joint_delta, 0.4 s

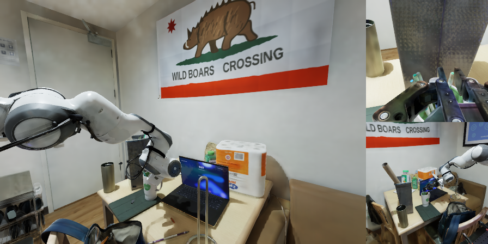R joints -31 46 27 -95 67 121 47, 724 103 217, 30 90 -30, 95 -31 1, 19. Camera 211 -619 582, 75 66 -12, 66 -75 -2

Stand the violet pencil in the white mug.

R517513435613320386532499
